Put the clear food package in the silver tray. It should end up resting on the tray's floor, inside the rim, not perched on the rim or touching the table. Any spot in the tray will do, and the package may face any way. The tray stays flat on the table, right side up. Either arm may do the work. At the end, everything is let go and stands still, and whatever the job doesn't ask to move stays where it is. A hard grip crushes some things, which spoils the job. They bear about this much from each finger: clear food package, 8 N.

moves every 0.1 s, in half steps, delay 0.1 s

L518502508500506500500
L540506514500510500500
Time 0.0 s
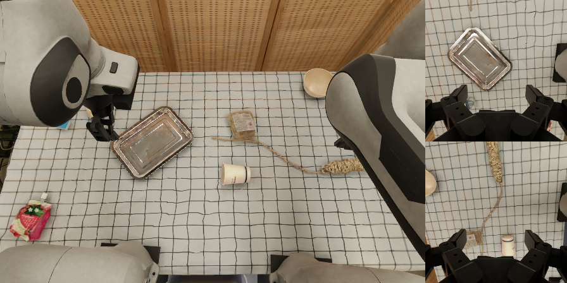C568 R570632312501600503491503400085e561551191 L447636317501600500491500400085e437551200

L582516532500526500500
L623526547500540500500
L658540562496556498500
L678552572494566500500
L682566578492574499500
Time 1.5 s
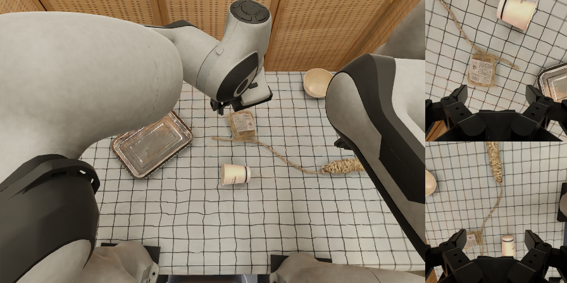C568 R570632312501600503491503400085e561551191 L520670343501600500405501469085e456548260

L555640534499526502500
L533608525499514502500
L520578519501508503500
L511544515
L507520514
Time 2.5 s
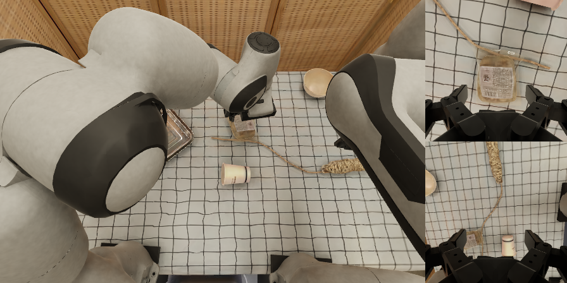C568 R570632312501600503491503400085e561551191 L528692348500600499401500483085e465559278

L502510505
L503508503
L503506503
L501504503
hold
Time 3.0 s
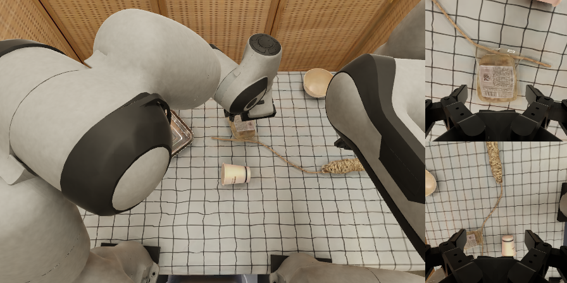C568 R570632312501600503491503400085e561551191 L528693348499600500401499484085e466559279

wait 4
L499512497
L498524499
L496544498
L497560497
L497566497
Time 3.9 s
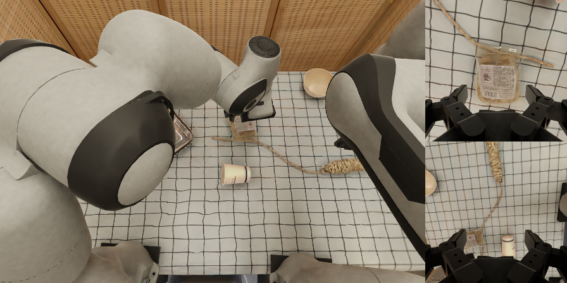C568 R570632312501600503491503400085e561551191 L528696349499600500401499483085e466561280

L500568496
L501558498
L503550499
L503538503
L503530503
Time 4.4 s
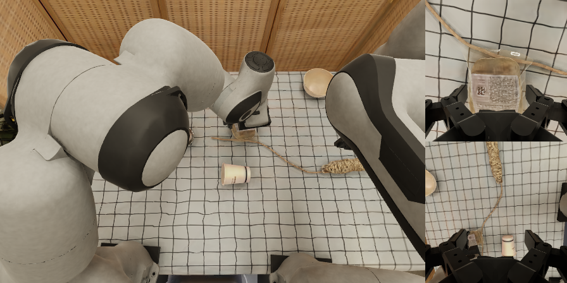C568 R570632312501600503491503400085e561551191 L528707348499600500401499484085e469566285

L503522503
L503518503
L503512503
L503506503
L503502503
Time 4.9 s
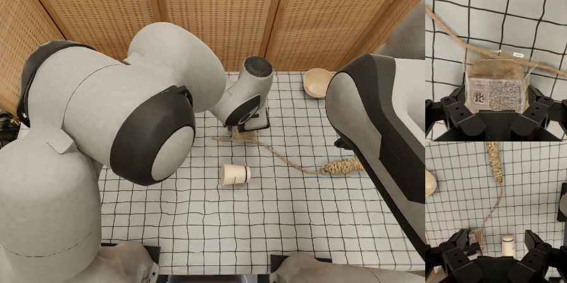C568 R570632312501600503491503400085e561551191 L528711348499600499401499484085e471568287

L503500503
L501500503
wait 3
L502500501500500500490
L502500501500500500490
L500500500500500500491
hold
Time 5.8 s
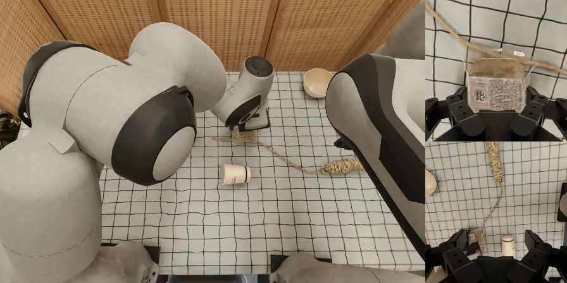C568 R570632312501600503491503400085e561551191 L528711349499600500401499483075e471568287

L498498499
L498494499
L498484499
L498474499
L498450499
L497426497
L496416494
L494412489
L494428484
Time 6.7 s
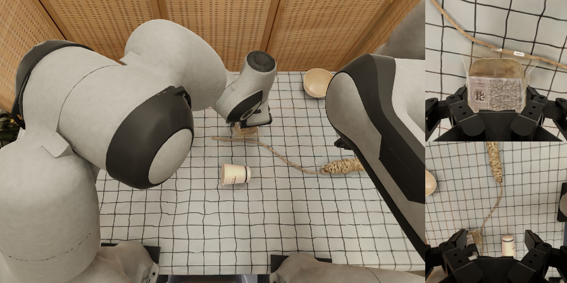C568 R570632312501600503491503400085e561551191 L529706351499600502401500483075e470566286

L491450481
L490468478494500500500
L489480476492500499500
L489482476492500499500
L490482476493500497500
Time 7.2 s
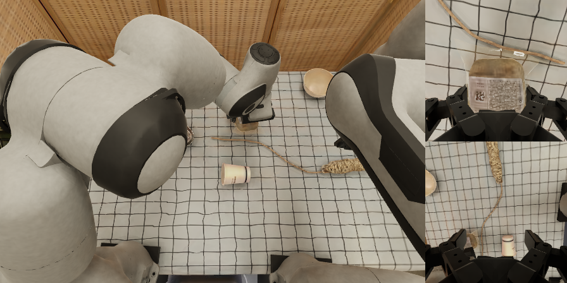C568 R570632312501600503491503400085e561551191 L529701351499600502401499484075e469564283

L491480479494500498500
L492482484
L493484491
L496490494
hold
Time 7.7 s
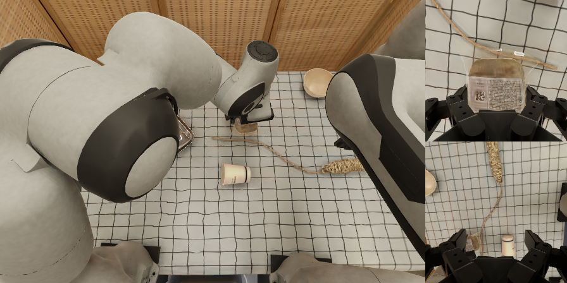C568 R570632312501600503491503400085e561551191 L528698349499600500401499483075e467562282

L502504501
L504506502
L503506503
L505506504
L505506504
L505506504
L505506504
L505506504
L505506504
L490500502500492500500
L475494498500482500500
L440486492500458500500
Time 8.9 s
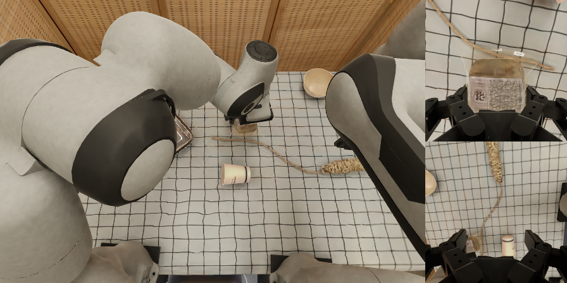C568 R570632312501600503491503400085e561551191 L527698348500600499401499483075e466561281

L404478486502434501500
L364472478502402501500
L337466469504376502500
L328466460506362502500
L329468457506356502500
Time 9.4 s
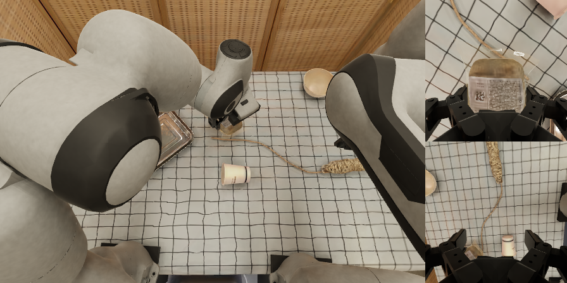C568 R570632312501600503491503400085e561551191 L510698347500600497422498437075e462557277

L339474454506354500500
L346480453506352500500
L344490454506350500500
L339496454504350500500
L343506456504364500500
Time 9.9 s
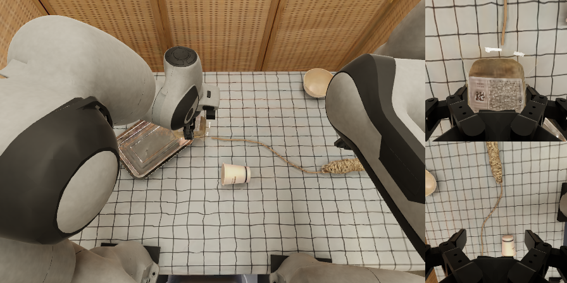C568 R570632312501600503491503400085e561551191 L481697342499600498504498400075e454550269

L347512457504376500500
L373518462504414500500
L395522467505446498500
L432520476505472498500
L456520481504484500500
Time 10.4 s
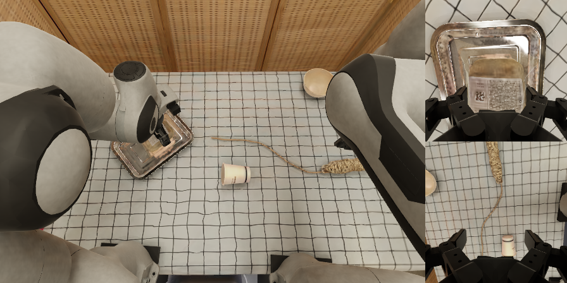C568 R570632312501600503491503400085e561551191 L454702336500600498561499421075e448549268

L479512489504494500500
L490508494
L494506498
L496506498
L496506498
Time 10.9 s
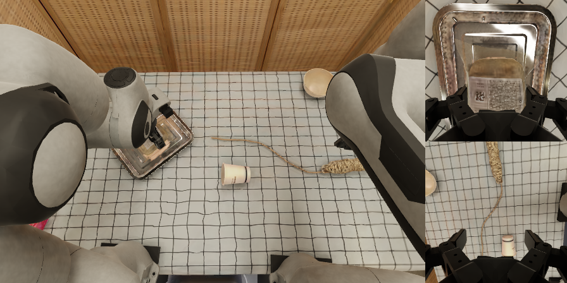C568 R570632312501600503491503400085e561551191 L451703334501600499564499424075e447549268

L496506498
L497506497
L497504497
hold
hold
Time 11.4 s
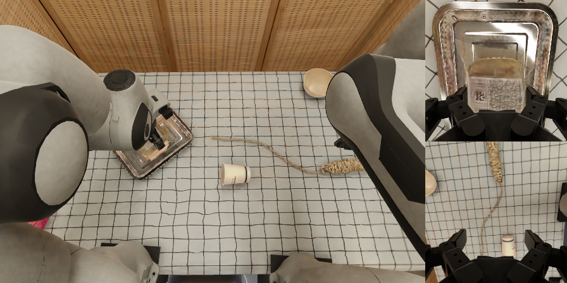C568 R570632312501600503491503400085e561551191 L451704334500600500565500424075e447549269

hold
hold
L499510502
L499522502
L499532502
L502538501
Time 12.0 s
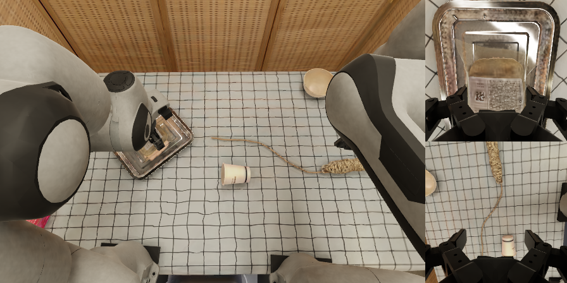C568 R570632312501600503491503400085e561551191 L450705334501600501565500424075e447550270

L504536500
L507530503
L506518507
L507510509
L506502511498500499510
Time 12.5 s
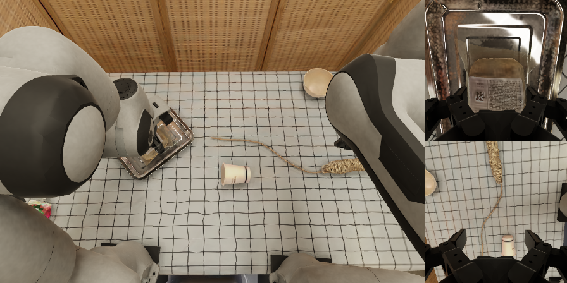C568 R570632312501600503491503400085e561551191 L450710333500600500565500424075e449552274

L506502511498500499510
L506502511498500499509
L507502509
L506502507
L505504504
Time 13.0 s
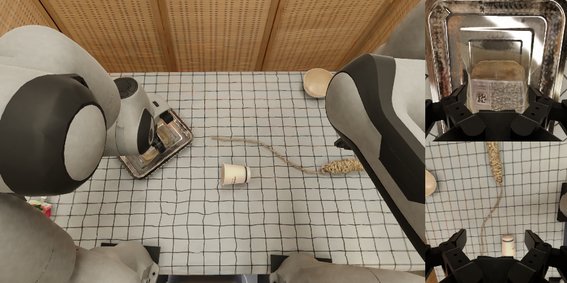C568 R570632312501600503491503400085e561551191 L450710334500600501564501424085e449552275

hold
hold
hold
hold
L499490497
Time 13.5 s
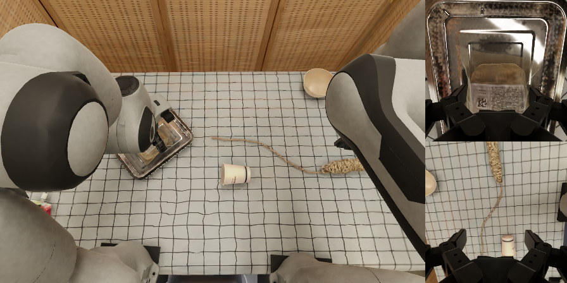C568 R570632312501600503491503400085e561551191 L450711334500600500564500423085e449553276

L499480497
L499466497
L499450497
L499428497
L499410493
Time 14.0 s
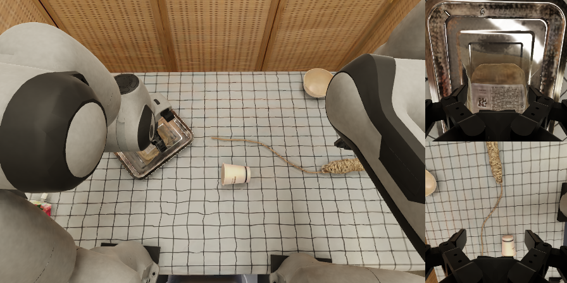C568 R570632312501600503491503400085e561551191 L450710335500600498564499423085e448552274

L502394486
L501384477
L502396468
L502414460
L502442460
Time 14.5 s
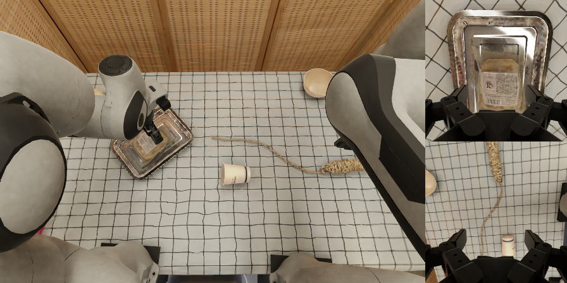C568 R570632312501600503491503400085e561551191 L450695336500600498564499424085e444546262

L502466464
L502482470
L500490474
L500490478
L500490480
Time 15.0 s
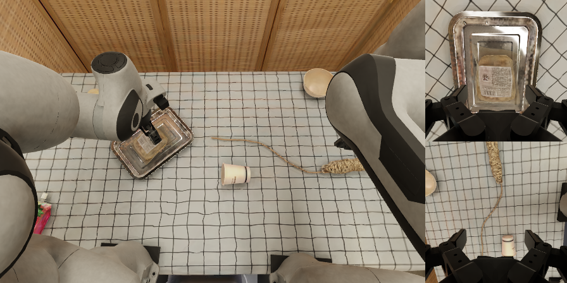C568 R570632312501600503491503400085e561551191 L450691333500600499564499424085e441544255

L502488484
L505488487
L504490491
L502494496
hold
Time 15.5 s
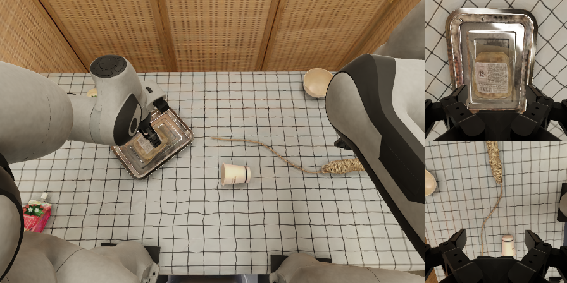C568 R570632312501600503491503400085e561551191 L450689331500600499565500424085e440544252

L498502504
L498504506
L500504506
L500504506
L500504506
L500504506
L500504506
L500504506
L500504506
L498506504
L498506504
L499506502
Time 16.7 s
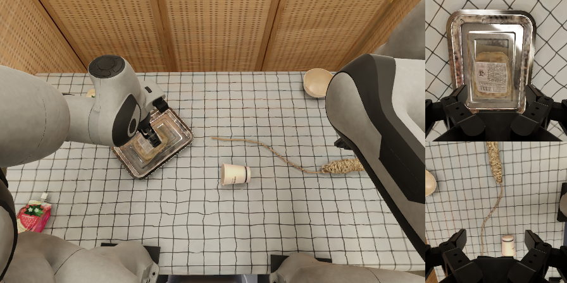C568 R570632312501600503491503400085e561551191 L450689331500600500565500424085e440543250

L499506502
L499504502
hold
hold
hold
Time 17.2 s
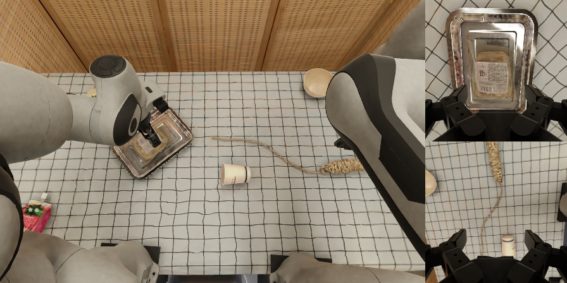C568 R570632312501600503491503400085e561551191 L450690331500600499565500424085e440544252

hold
hold
hold
hold
hold
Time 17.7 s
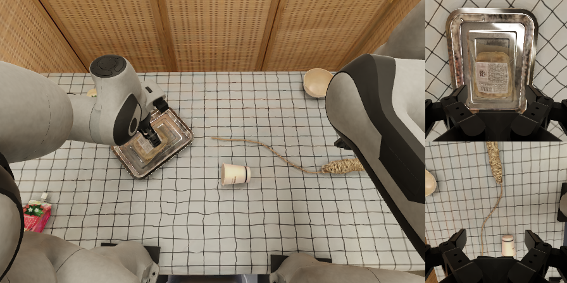C568 R570632312501600503491503400085e561551191 L450690331500600499565500424085e440544252

done
